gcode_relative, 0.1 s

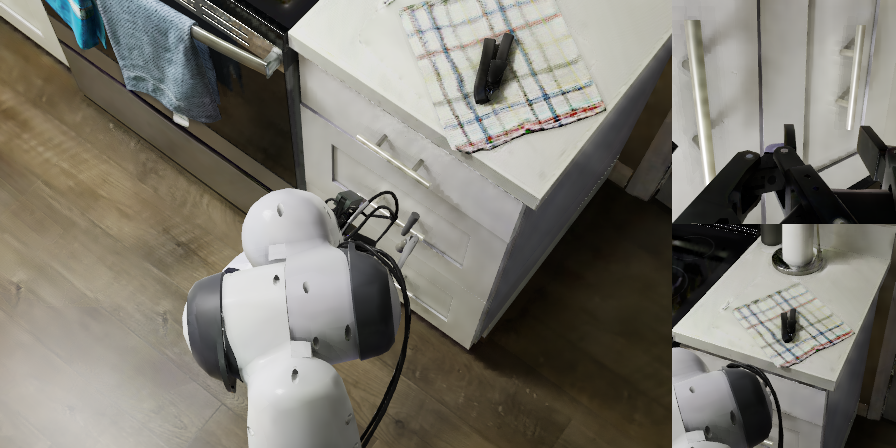R 659 -96 -195, 58 -55 -60, -44 42 -80, 50. Camera -57 0 1296, 43 -4 -90, -9 -100 0

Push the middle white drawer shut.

M2
